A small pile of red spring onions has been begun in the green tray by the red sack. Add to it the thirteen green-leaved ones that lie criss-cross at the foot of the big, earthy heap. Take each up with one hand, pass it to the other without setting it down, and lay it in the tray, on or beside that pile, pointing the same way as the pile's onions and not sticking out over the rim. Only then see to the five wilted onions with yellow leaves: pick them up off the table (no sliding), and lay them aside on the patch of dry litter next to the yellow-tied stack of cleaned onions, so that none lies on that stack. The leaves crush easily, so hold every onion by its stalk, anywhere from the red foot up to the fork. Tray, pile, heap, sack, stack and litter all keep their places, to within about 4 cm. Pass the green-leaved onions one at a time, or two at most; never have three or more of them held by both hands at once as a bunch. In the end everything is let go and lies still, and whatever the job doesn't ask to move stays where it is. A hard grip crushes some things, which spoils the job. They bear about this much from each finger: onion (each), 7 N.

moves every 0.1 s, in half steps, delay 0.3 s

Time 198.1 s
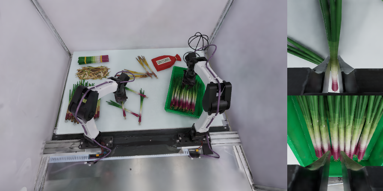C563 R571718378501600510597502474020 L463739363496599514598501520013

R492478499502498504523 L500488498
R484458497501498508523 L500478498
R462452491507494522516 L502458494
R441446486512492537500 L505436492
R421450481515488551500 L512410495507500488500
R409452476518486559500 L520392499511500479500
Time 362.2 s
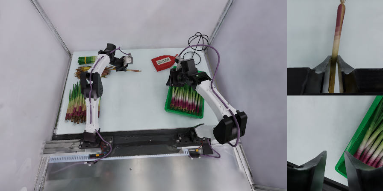C563 R541695374458575551591536521035 L467726423564574518505520402013

L412446502524508496500
L412448500522508495500
L412452496522508495500
L412454492520508495500
L414456492520506495500
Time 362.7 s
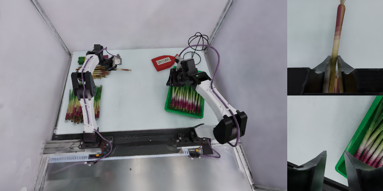C563 R541695374458575551591536521035 L448726425563573525505528404013

L414454490518506495500
L414454492518508495500
L414456494518508497500
L414462500520508497500
L420480501518508495500
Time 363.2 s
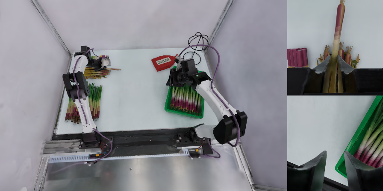C563 R541695374458575551591536521035 L429725425562572531505535407013

L448498497511508493500
L464522500505506492500
L478528503505506492500
L482526507505506492500
L486516507507506492500
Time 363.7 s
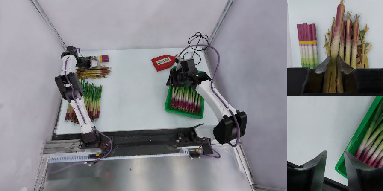C563 R541695374458575551591536521035 L412722426561570538504545411013

L489512511507504492500
L491508507507502492500
L495506510507502492500
L499506510506502494500
L499506508507502492500
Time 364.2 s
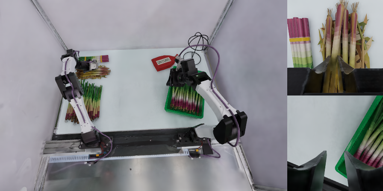C563 R541695374458575551591536521035 L409729426562570536502544410013

L499506508505502492500
L499508508505502492500
L502510506503502492500
L502506506504502494500
L499498508506502494500
